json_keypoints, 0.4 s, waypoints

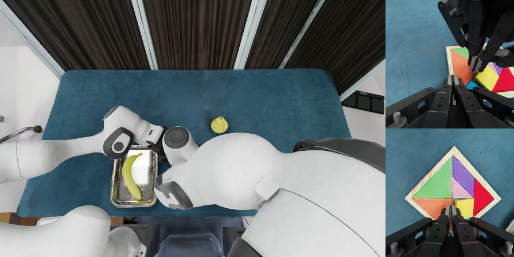R 298 37 40, -1 -1 -100, -51 86 0, 1. L 348 55 29, -27 -70 -66, -93 36 1, 1. Camera 104 -12 877, 40 1 -92, 3 -100 0
{"right": {"points": [299.7, 37.4, 159.8, 303.5, 27.3, 39.8, 292.6, 45.7, 39.8]}, "left": {"points": [380.3, 138.6, 108.8, 337.9, 58.7, 29.3, 357.7, 51.1, 29.1]}}

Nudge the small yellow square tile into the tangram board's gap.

{"right": {"points": [289.1, 53.5, 157.4, 293.4, 44.0, 37.5, 283.0, 61.6, 37.4]}, "left": {"points": [382.3, 138.5, 105.2, 340.5, 58.7, 25.3, 359.2, 51.5, 25.2]}}
